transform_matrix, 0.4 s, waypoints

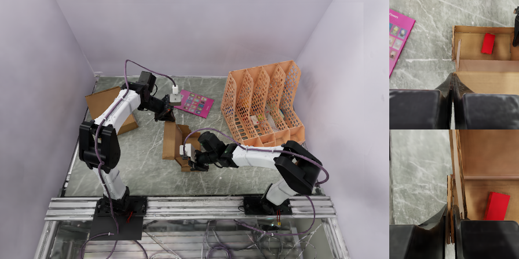R 162 17 44, -1 73 -68, 100 1 0, 8. L 337 100 174, 0 -79 -61, -100 0 0, 1. Camera -186 43 943, 52 -4 -85, -1 -100 4
right matrix: -0.008 1.000 -0.011 0.162 0.684 0.014 0.730 0.017 0.730 -0.001 -0.684 0.044; gripper: 0.008
left matrix: 0.002 -1.000 0.000 0.337 -0.612 -0.001 -0.791 0.100 0.791 0.001 -0.612 0.174; gripper: 0.001

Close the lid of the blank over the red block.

right gripper: 0.000
left matrix: 0.017 -1.000 0.003 0.335 -0.851 -0.016 -0.526 0.091 0.526 0.007 -0.851 0.174; gripper: 0.000
